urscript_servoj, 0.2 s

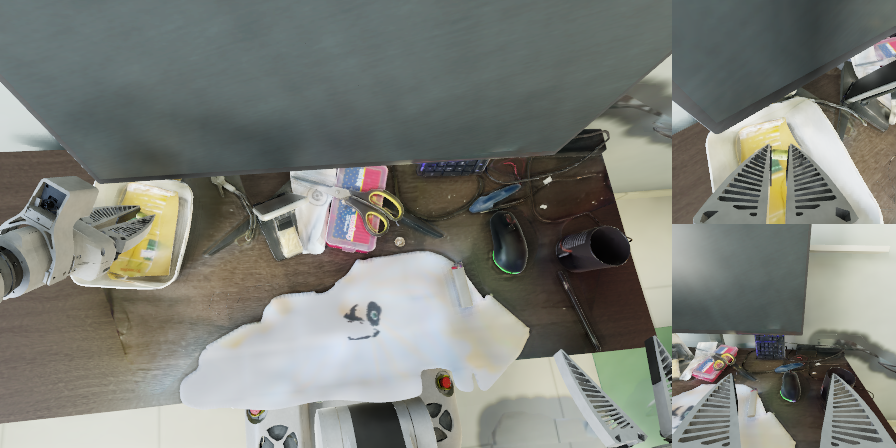R joints -144 4 8 -167 4 -25 7, 357 -253 231, 93 1 -36, 2 -100 1, 119. L joints 31 64 41 -79 -38 43 -41, 639 375 85, 48 -34 -81, -57 -82 1, 21. Camera 398 158 772, 28 -14 -95, -11 -99 11
servoj([-2.5079, 0.0619, 0.1436, -2.9214, 0.0699, -0.4340, 0.1144]) # right
rq_move(2) # right
servoj([0.5478, 1.1212, 0.7070, -1.3841, -0.6675, 0.7503, -0.7204]) # left
rq_move(211) # left

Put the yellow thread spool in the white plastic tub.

rq_move(3) # right
servoj([0.5471, 1.1032, 0.7125, -1.3677, -0.6593, 0.7407, -0.7082]) # left
rq_move(223) # left
